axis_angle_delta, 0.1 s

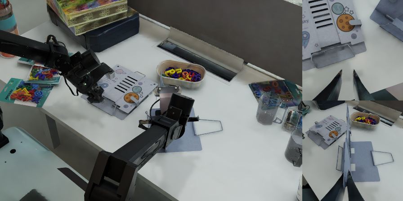R 329 -165 163, 60 53 -59, 67 -74 2, 4. L 314 107 84, 42 -19 -89, -28 -96 7, 20. Camera -370 -648 1054, 57 44 -70, 62 -79 1

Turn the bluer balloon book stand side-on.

right position: 0.5 1.1 0.1; rotation: -0.02 -0.02 -1.00 13.5; gripper: 0.0
left position: 0.3 2.8 -0.7; rotation: 0.36 0.89 0.29 7.3; gripper: 2.0
